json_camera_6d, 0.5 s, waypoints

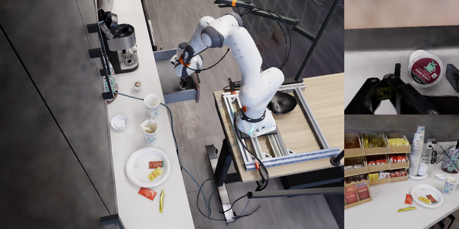R 71 -213 2074, 0 56 83, 16 82 -55, 67. Camera 1484, 0 -56 -83
{"arm": {"position": [0.071, -0.213, 2.074], "rotation": [0.988, -0.129, 0.089, 0.157, 0.818, -0.553], "gripper": 0.067}}

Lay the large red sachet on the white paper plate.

{"arm": {"position": [0.066, -0.259, 1.941], "rotation": [0.991, -0.110, 0.080, 0.136, 0.817, -0.560], "gripper": 0.059}}
